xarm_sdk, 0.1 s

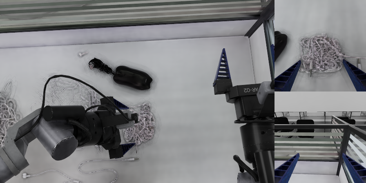R 400 -237 315, 100 3 -4, 3 -100 0, 103. L 280 33 23, 8 -66 -74, -99 -12 0, 103. Camera 191 15 1023, 19 -1 -98, -6 -100 0
right.set_servo_cartesian([400.1, -236.7, 314.5, -174.8, -87.6, -3.3])
right.set_gripper_position(850)
left.set_servo_cartesian([279.7, 32.8, 22.6, 179.8, -41.9, -82.7])
left.set_gripper_position(850)

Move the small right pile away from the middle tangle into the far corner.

left.set_servo_cartesian([280.7, 31.2, 13.7, 179.9, -41.8, -82.7])
left.set_gripper_position(821)
